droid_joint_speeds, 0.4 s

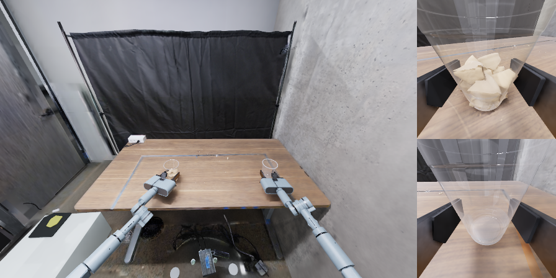R joints 127 -67 -112 -64 -5 13 36, 761 -404 63, 98 0 -20, 0 -100 0, 73. L joints -105 -89 115 -77 30 8 -35, 743 224 66, 92 -33 -21, -34 -94 0, 74. Base. Camera 69 2 749, 85 -1 -52, 0 -100 2

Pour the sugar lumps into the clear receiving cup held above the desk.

[-0.01, -0.02, 0.01, 0.06, -0.04, -0.05, 0.01, 0.20, 0.00, -0.03, -0.03, 0.06, 0.02, -0.05, 0.01, 0.19, 0.000, 0.000, 0.000]
